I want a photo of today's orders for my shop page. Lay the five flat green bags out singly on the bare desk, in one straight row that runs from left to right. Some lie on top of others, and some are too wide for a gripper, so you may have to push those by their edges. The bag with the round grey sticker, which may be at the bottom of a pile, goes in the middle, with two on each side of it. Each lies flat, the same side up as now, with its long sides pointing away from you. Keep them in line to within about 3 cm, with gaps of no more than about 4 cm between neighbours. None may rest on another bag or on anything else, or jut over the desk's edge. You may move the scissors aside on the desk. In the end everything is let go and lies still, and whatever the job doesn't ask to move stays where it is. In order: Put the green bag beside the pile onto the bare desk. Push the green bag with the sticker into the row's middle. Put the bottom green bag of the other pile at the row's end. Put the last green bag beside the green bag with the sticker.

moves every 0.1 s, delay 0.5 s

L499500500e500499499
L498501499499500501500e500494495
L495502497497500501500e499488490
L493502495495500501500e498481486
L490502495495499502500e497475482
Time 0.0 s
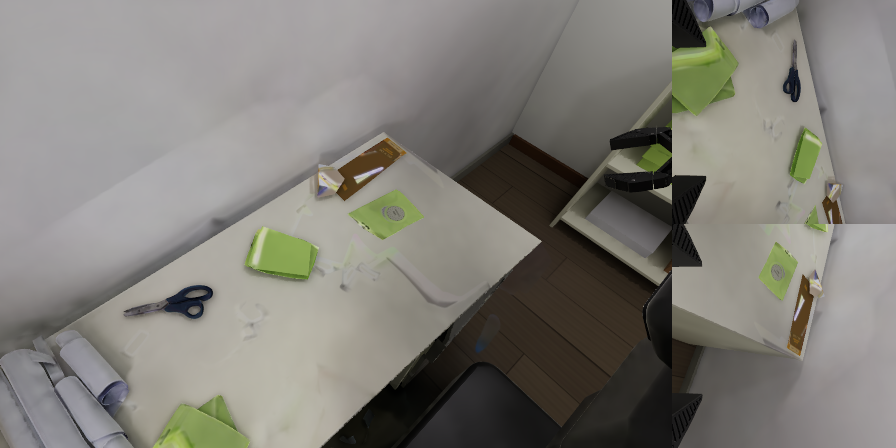C555 R637639388429558540548498588108e686653302 L465643244477559577596500528108e544646167

L488502496495499503500e497469480
L487501498494499502500e494463479
L486500501494500502500e490458480
L485500504495499502500e488455482
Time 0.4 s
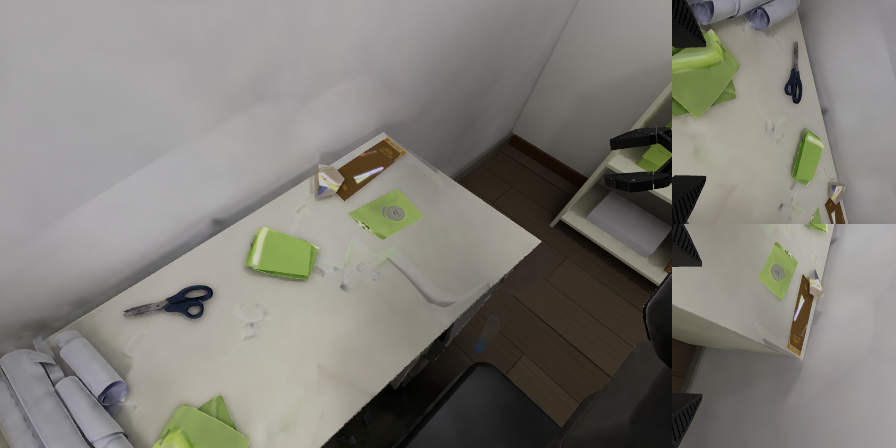C555 R637639388429558540548498588108e686653302 L464644244477561575596502528108e543641164

L484500508496498501500e486453485
L483500512497498500500e481451489
L482500517498497500500e477450494
L481503520499494498500e474452499
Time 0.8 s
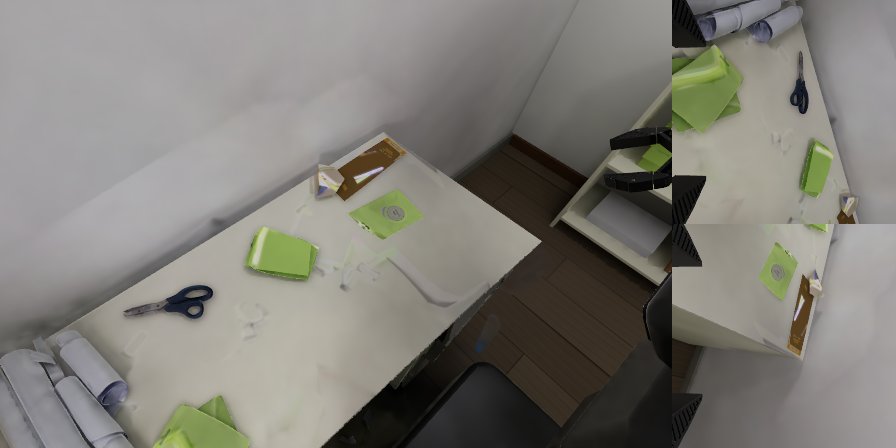C555 R637639388429558540548498588108e686653302 L459643244473565571596508528108e540627157

L481506523500493497500e471455504
L480510524500492495500e468459509
L481516524500490493500e466464514
L481521523499487493500e466470517
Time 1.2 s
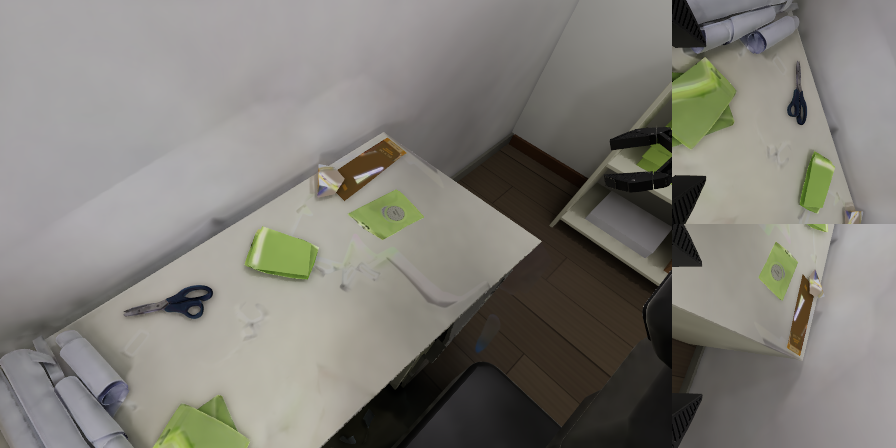C555 R637639388429558540548498588108e686653302 L453642249470566569594510531108e534611152

L481528519498486491500e466476519
L484533515498485490500e467482521
L485538509497483490500e470488521
L489542504496483489500e472494521
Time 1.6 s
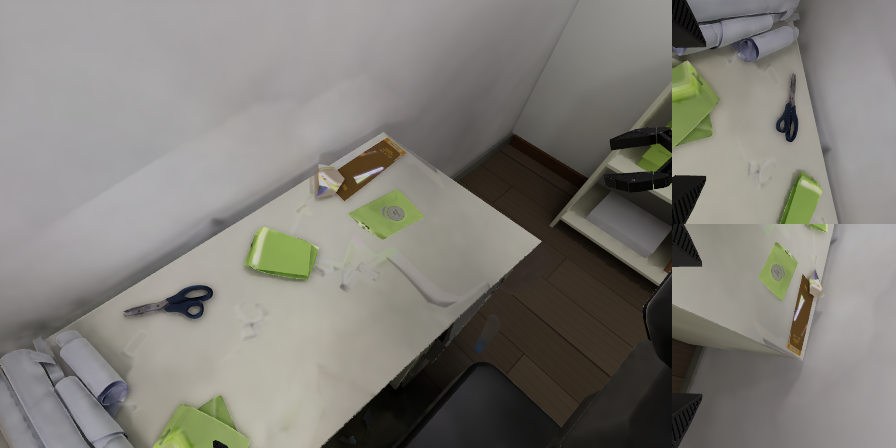C555 R637639388429558540548498588108e686653302 L444645261466567566590503544108e521593155

L492544499495484489500e475499520
L495544494494484490500e478502518
L499541492493485490500e481504516
L502537491494488491500e485505514
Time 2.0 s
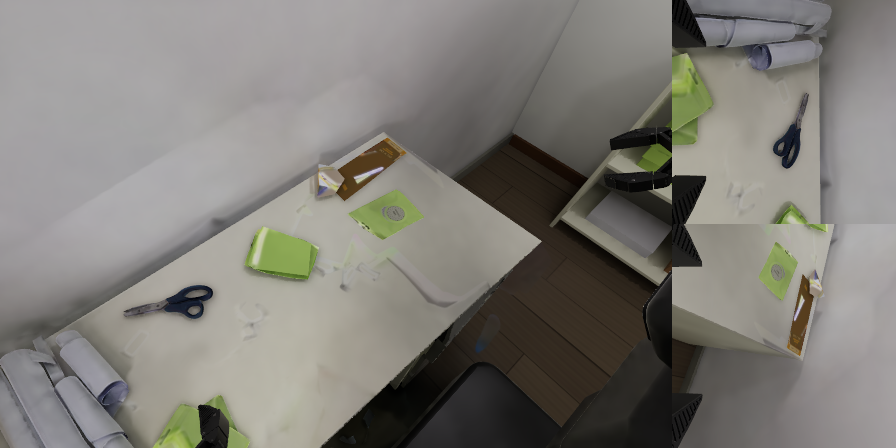C555 R637639388429558540548498588108e686653302 L437655267461572558579494561108e509586162

L502530491495490493500e489505510
L502524491496492495500e492504507
L502514495497496497500e495502505
L501506497e498501502
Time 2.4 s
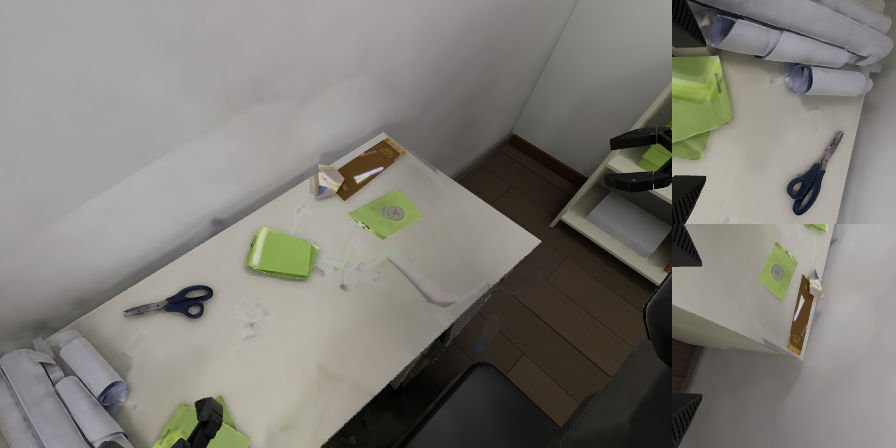C555 R637639388429558540548498588108e686653302 L434671266460581543560488579108e500585169

hold
hold
hold
hold
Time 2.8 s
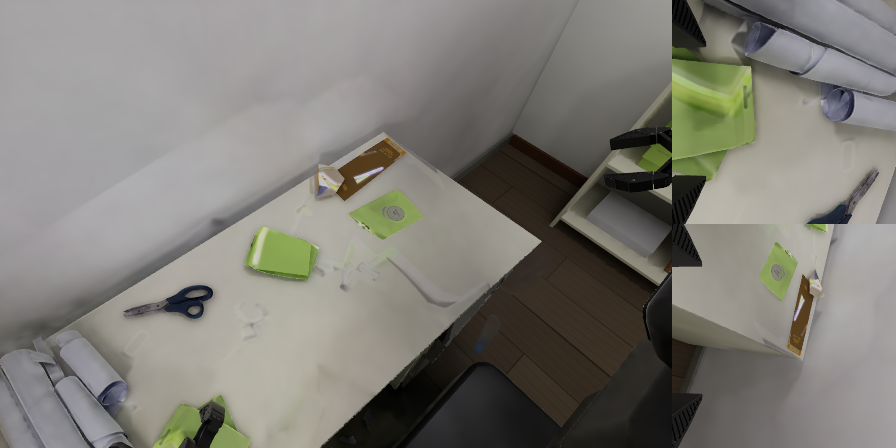C555 R637639388429558540548498588108e686653302 L435683263463588531548489587108e495587173

L500506500
L501512501
L502516501
L502511500
L501510499
L500512499
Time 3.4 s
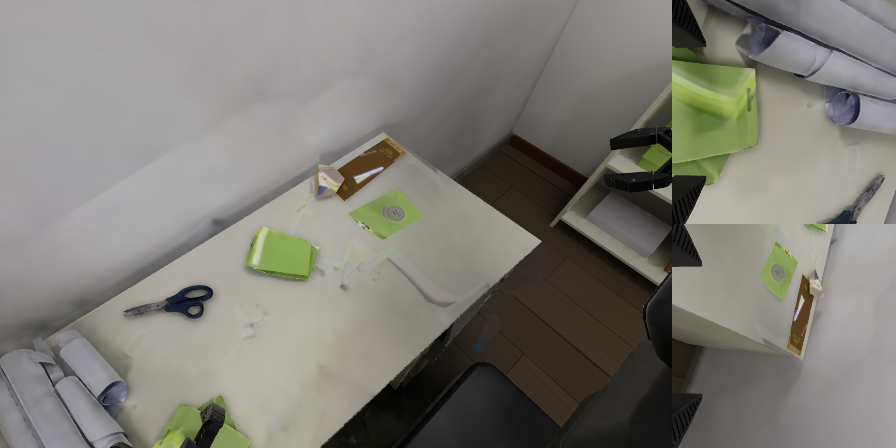C555 R637639388429558540548498588108e686653302 L435683262463588531548489587108e495587174

L501516499
L501512499
L503506503
L504504506
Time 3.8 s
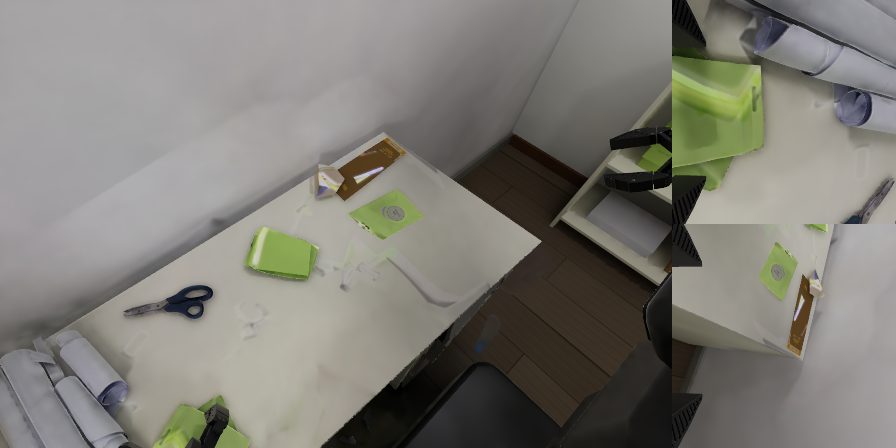C555 R637639388429558540548498588108e686653302 L435688263463588531548489587108e494589175

L503506504495501503500
L501507500489501506500
L503501501493501504495
L505496502499501501495
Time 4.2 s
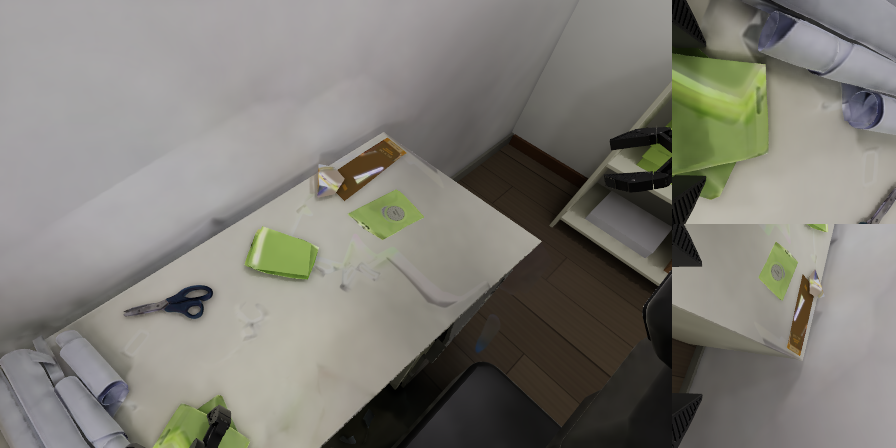C555 R637639388429558540548498588108e686653302 L435692263463588531548489587108e493591176

L502496499500500500495
L500498499500500500492
L500499500500500500492
L500499500500500500492
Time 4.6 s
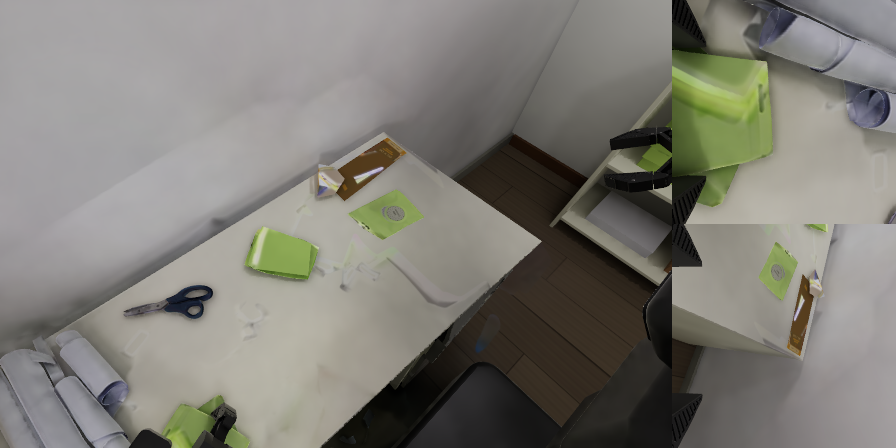C555 R637639388429558540548498588108e686653302 L436694263459588523548499588108e491593177

L500499500500500500492
L500499500500500500495
L500500500500500500495
L500485500500500500506
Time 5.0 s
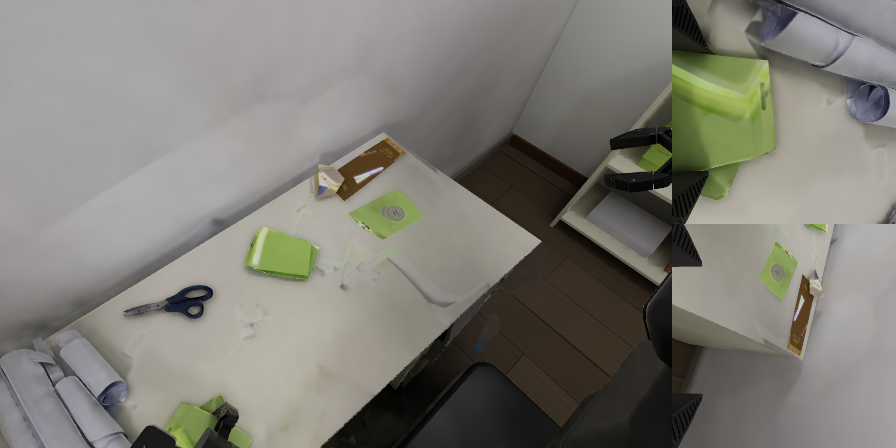C555 R637639388429558540548498588108e686653302 L437693263459588523549500587101e491593177

L500470500
L497474502
L498490502
hold
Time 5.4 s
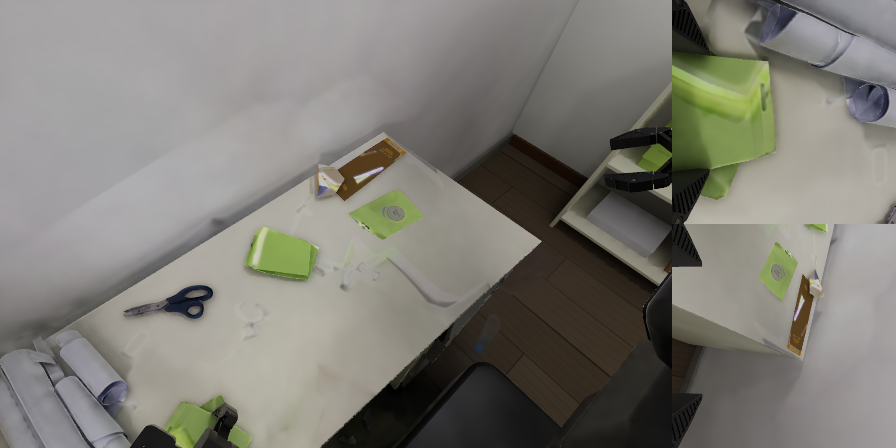C555 R637639388429558540548498588108e686653302 L437693263459588523549500587100e491592177

hold
hold
L520504513500507499500e498504501
L564511540500524499500e495513504
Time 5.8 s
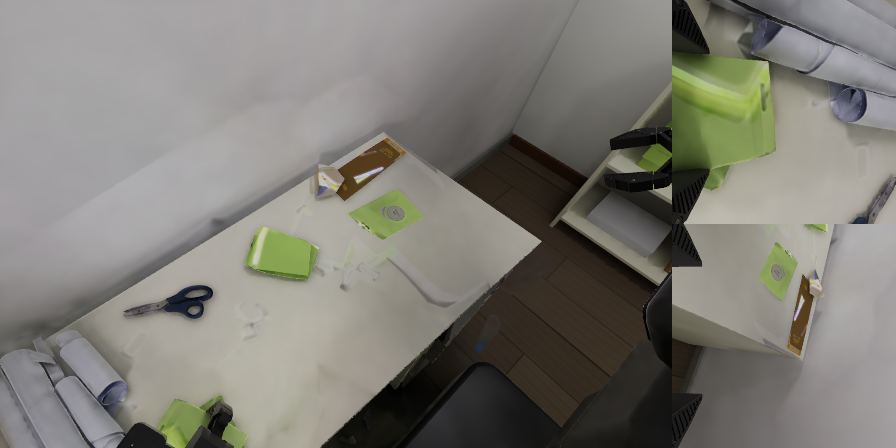C555 R637639388429558540548498588108e686653302 L436686263459588523549500587100e493590176

L600513559500537499500e492519508
L591508548501532499500e493517508
L543501522501515500500e497507504
L509499505
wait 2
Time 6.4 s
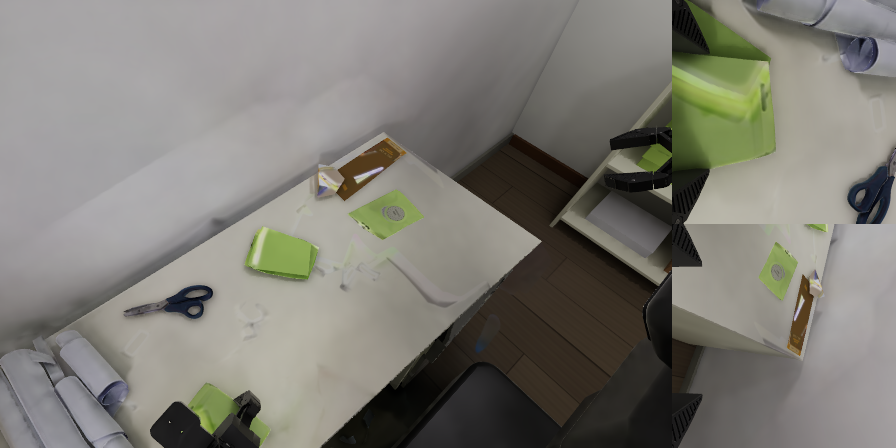C555 R637639388429558540548498588108e686653302 L458689276467589532572501570100e492593176

hold
L501506500
L501512500
L501515500
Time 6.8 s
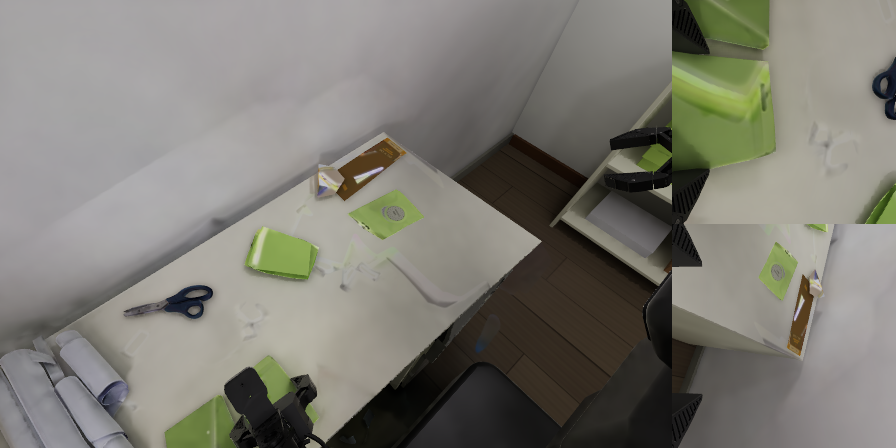C555 R637639388429558540548498588108e686653302 L468689281472588537580500560100e490596178

L500512500
L500509500
L499506500500499499514
L499505501500500499507
L499502502501500500506
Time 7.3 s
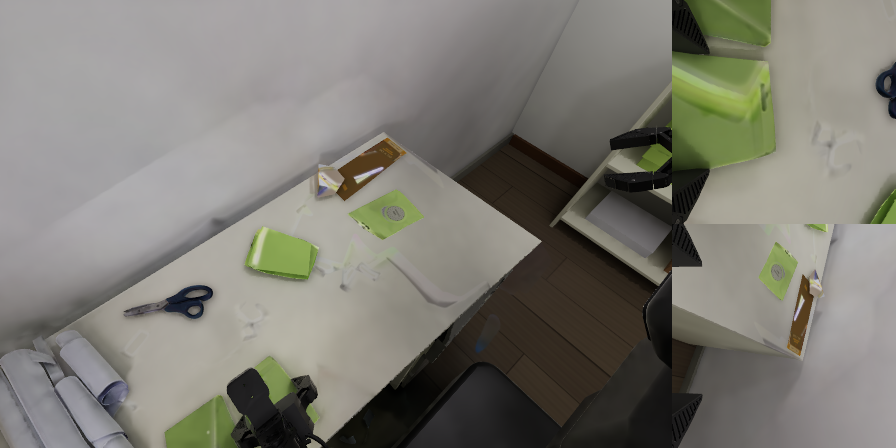C555 R637639388429558540548498588108e686653302 L468693282471588537580501560100e490597179

L500500500
L501489500
L501479499
L494470502500500501495
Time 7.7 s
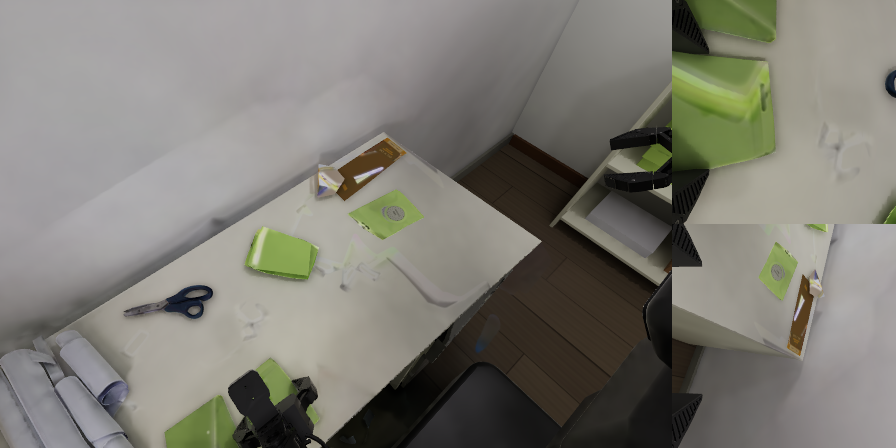C555 R637639388429558540548498588108e686653302 L468695282472588537580500560102e489598180

L491468502500500501495
L488467504501500501495
L487467503501500501492
L490479502501500501492
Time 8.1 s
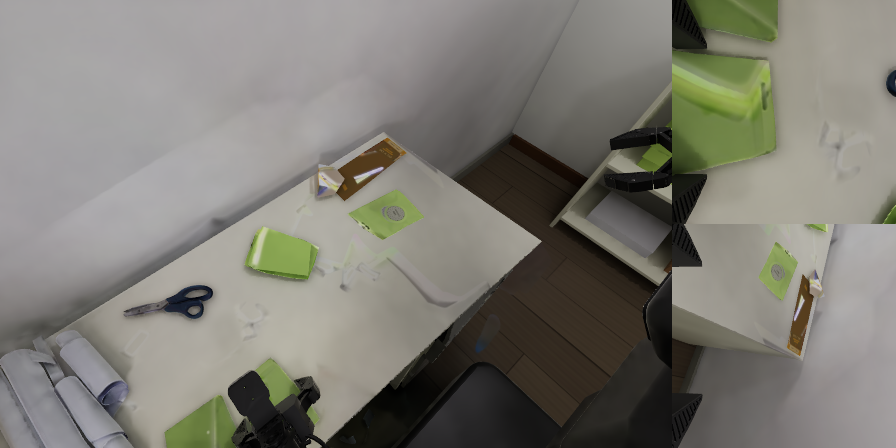C555 R637639388429558540548498588108e686653302 L469692281472589537580500560107e490597179

L494491501501499501492
L499499499500500500492
L499499499500500500492
L499499500500500500492
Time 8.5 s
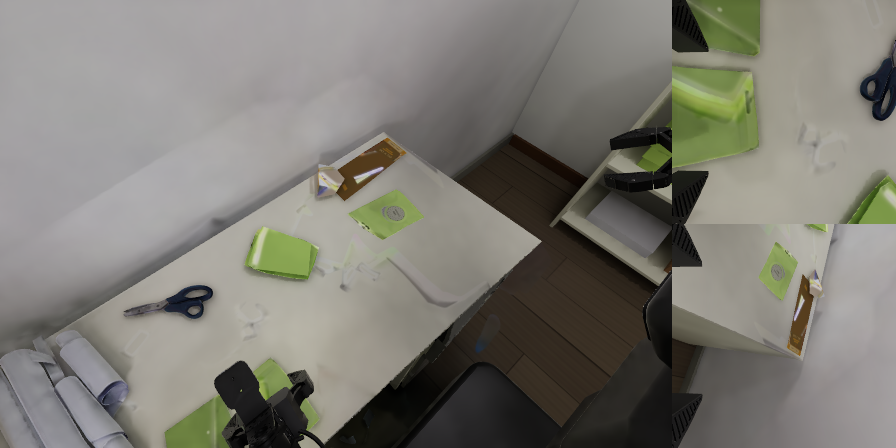C555 R637639388429558540548498588108e686653302 L466680282473589537580499560101e491594177

L499499500500499500492
L499499500500500500492
L500499501500500500492
L499499501500500501492
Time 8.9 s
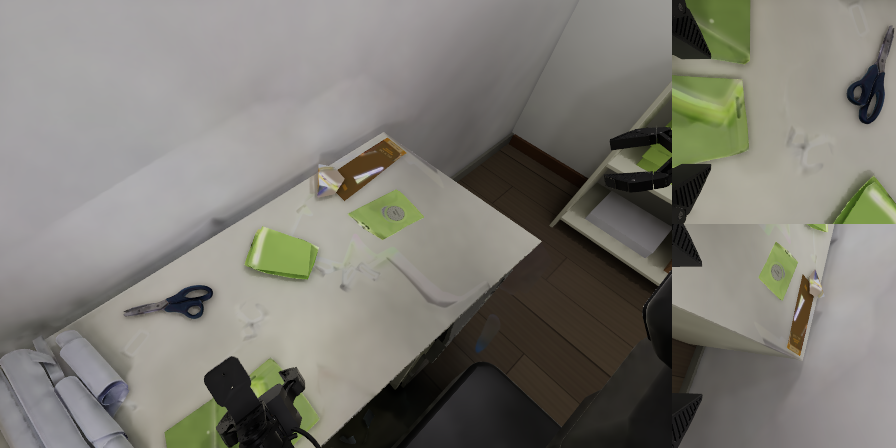C555 R637639388429558540548498588108e686653302 L465678282472588537580500560093e491593177

L500500501500500500492
L501500500500500500492
L501500500500500500493
L500500500500500500495
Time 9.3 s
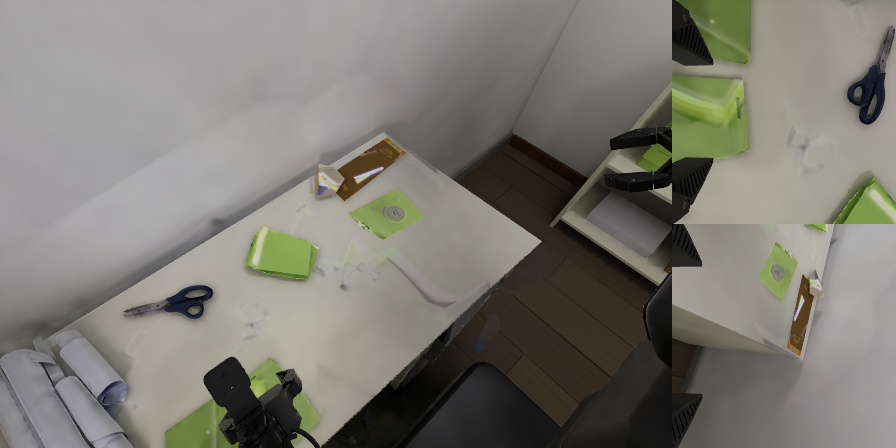C555 R637639388429558540548498588108e686653302 L465678282472589537580500560084e491593177

hold
hold
hold
hold
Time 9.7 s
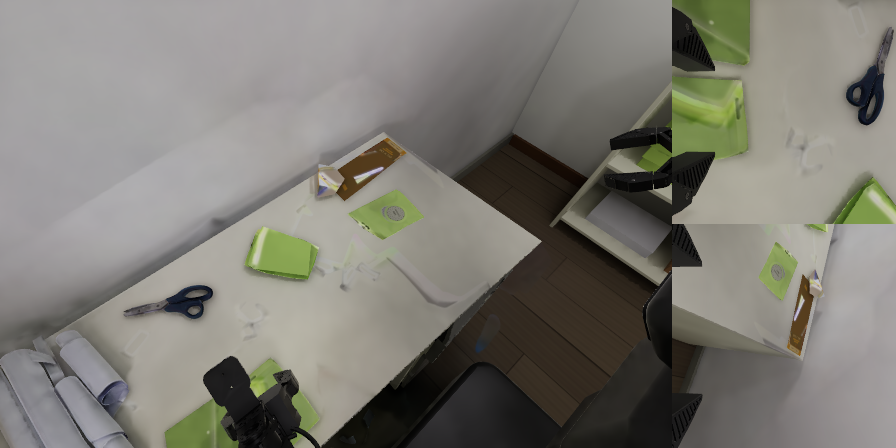C555 R637639388429558540548498588108e686653302 L465678282472588537580500560074e491593177

L494501500e499501501
L480501501500499501500e496504504
L462501503500498502500e493507509
L447502502500497502500e490510513
L439503498499496501500e489512516
L438503494499494499500e488513517
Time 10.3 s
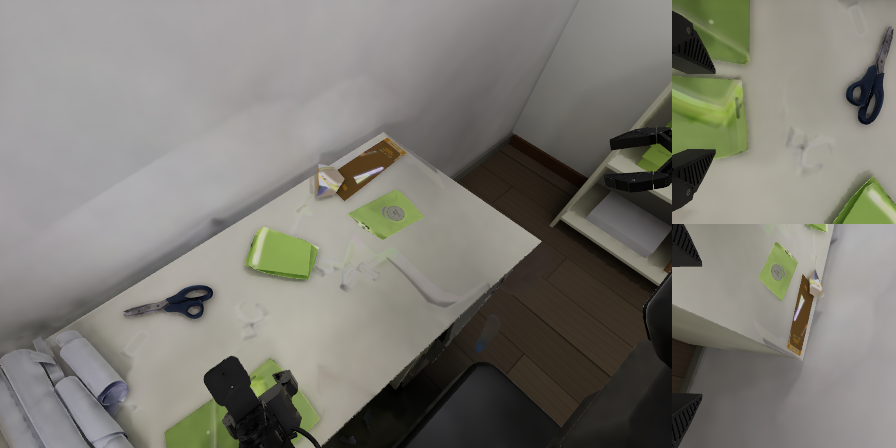C555 R637639388429558540548498588108e686653302 L464678282472588537580500560071e491594177

L442502493500493498500e489512518
L451504490499494498500e491511516
L464505490499495497500e493509513
L479503494500496498500e496506508
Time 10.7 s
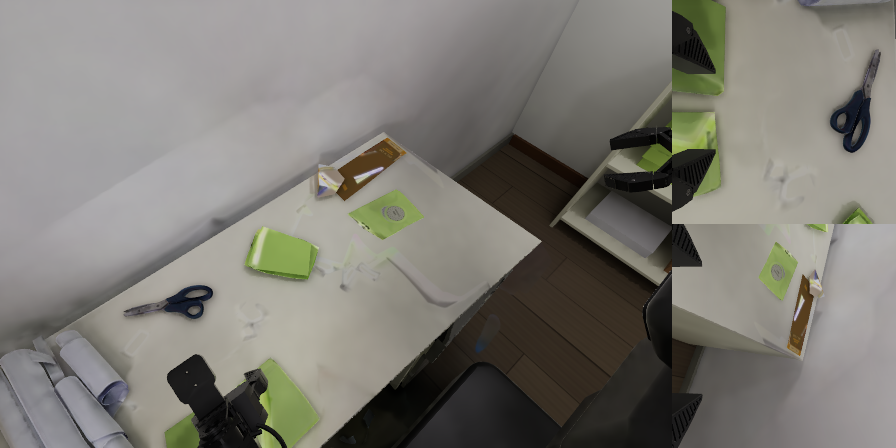C555 R637639388429558540548498588108e686653302 L449679282469588536579502562071e488597181

L492502497e498503503
hold
hold
hold
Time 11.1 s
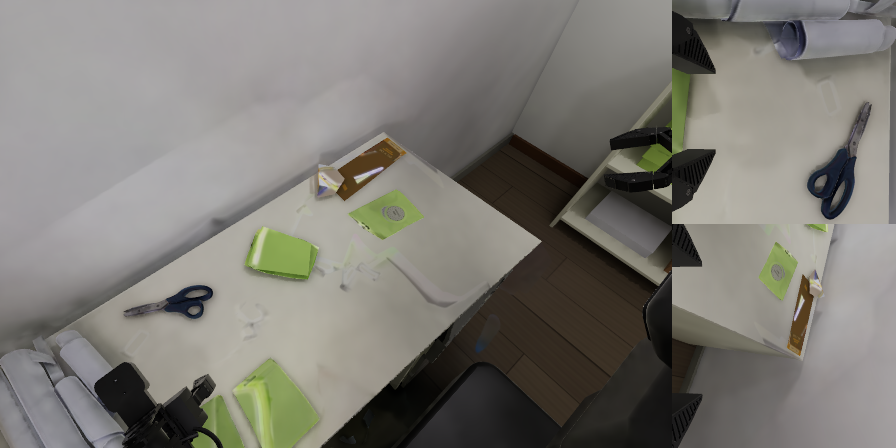C555 R637639388429558540548498588108e686653302 L428681279469589532574501568071e485601187

hold
L500507500
L500513500
L501516500
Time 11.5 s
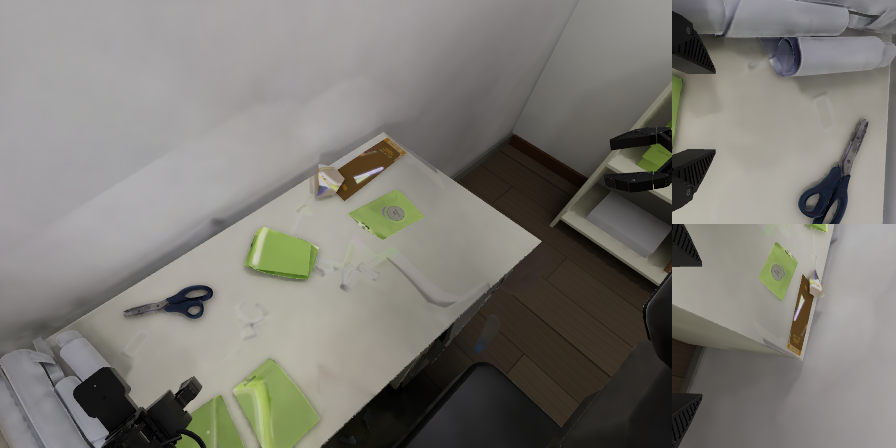C555 R637639388429558540548498588108e686653302 L424681278469590532572500570071e484602189

L502517499
L501516500
L501512500
L501511500
L500512500
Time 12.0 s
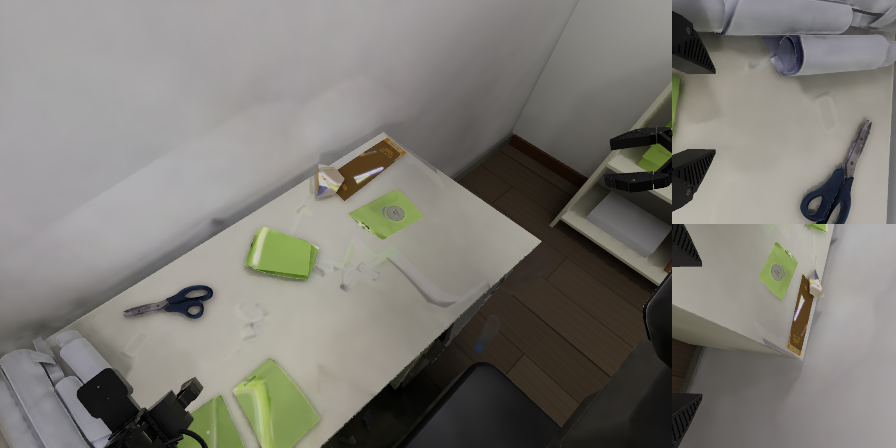C555 R637639388429558540548498588108e686653302 L424684278469590532572500570071e484603189

L505509495
L509504491
L511500488
L512501488
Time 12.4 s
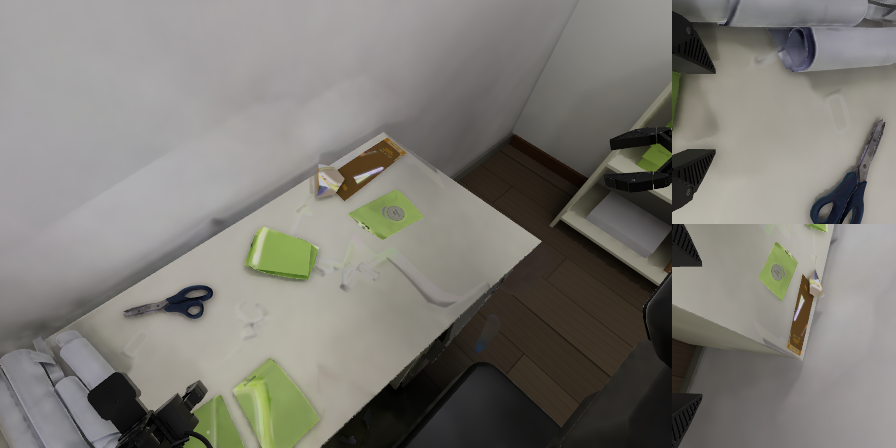C555 R637639388429558540548498588108e686653302 L424689278469590531572500570071e483604189

L511501489
L506489494
L501476499
L505463503501500501537
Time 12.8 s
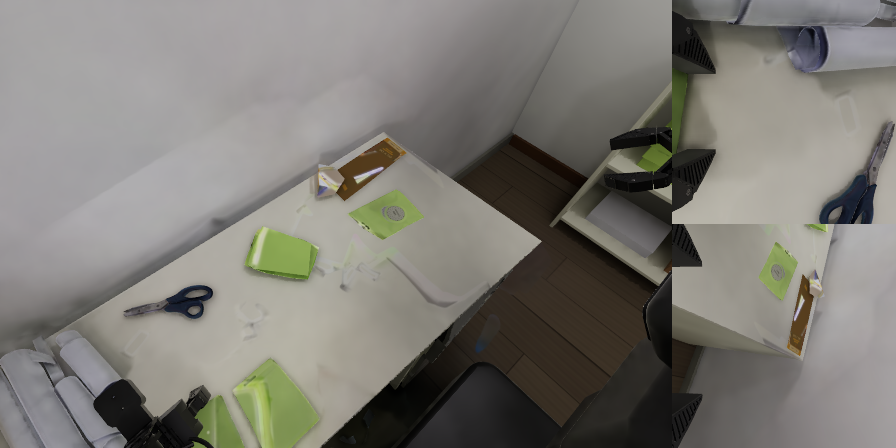C555 R637639388429558540548498588108e686653302 L425691276469590532572500570071e484603188

L513458503501500501537
L519458502500501500531
L518458503501501501514
L510474503
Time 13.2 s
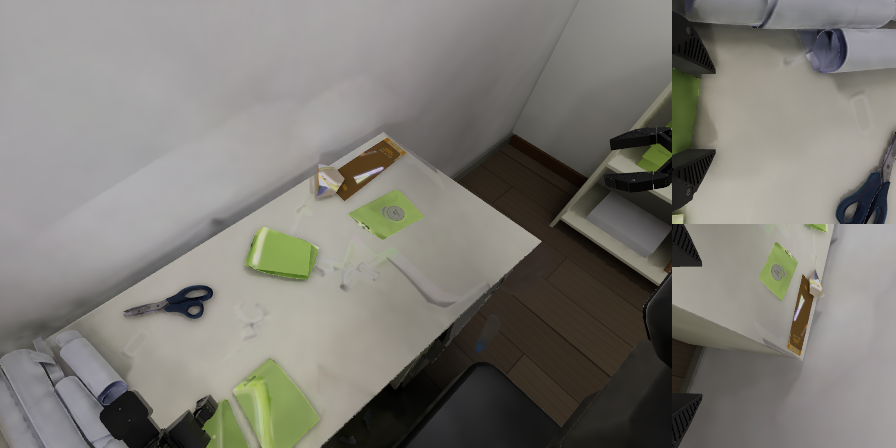C555 R637639388429558540548498588108e686653302 L429688272470590531572500570071e487599183

L503491501
hold
hold
hold
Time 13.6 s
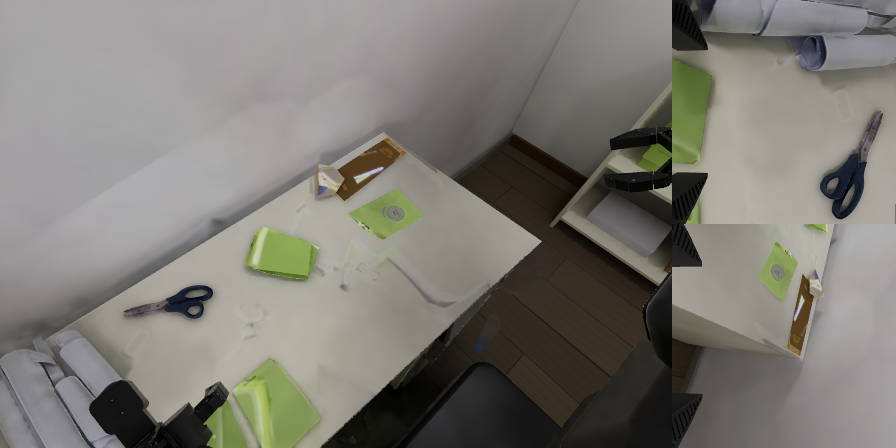C555 R637639388429558540548498588108e686653302 L436672273470590531572500570109e489595181

hold
L497504502500500500495
L494509504500500500495
L493513505500500499495
L493514504500500499492
L493513503500500500492
L494513503500500500492
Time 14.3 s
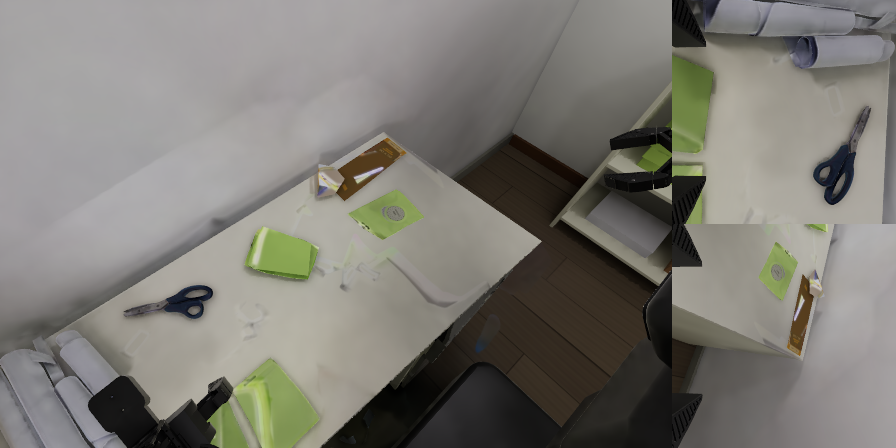C555 R637639388429558540548498588108e686653302 L436670273469590532572500569108e489594179

L494513504499500499492
L493513504499500499492
L493513504500501500492
L493513504500500500492
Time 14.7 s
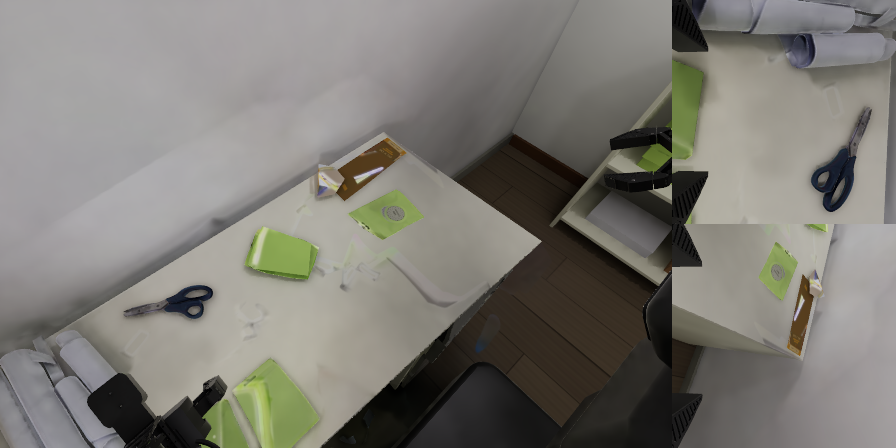C555 R637639388429558540548498588108e686653302 L433675275469590532572500569101e487597182

L497515502500500499492
L499515501500500499492
L500516499500500500492
L501517500500500500492
